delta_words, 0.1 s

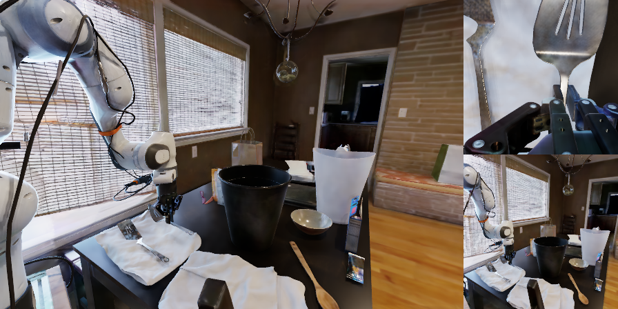R -240 429 745, 4 100 -6, 56 2 82, 11. Camera 510, 0 21 98, 100 -1 0

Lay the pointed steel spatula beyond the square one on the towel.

R left 5 down 18 near 10 tipaway 1 cw 1 tipright 1 close 11
